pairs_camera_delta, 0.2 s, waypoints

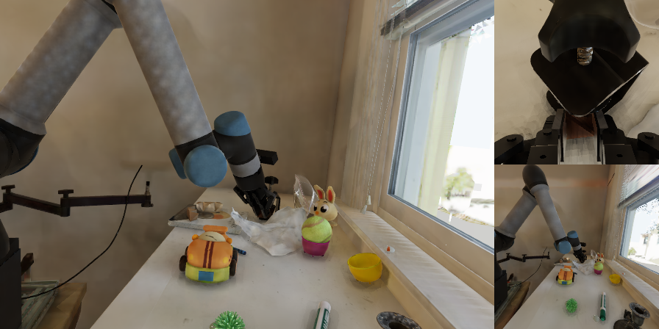R 40 129 853, 27 78 57, 80 15 -58, 19. Camera 267, 9 -99 -13

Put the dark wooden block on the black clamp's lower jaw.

position x=+0 y=+0 z=+0 rotation rx=+0.1 ry=+0.0 rz=+0.0 grip=+14
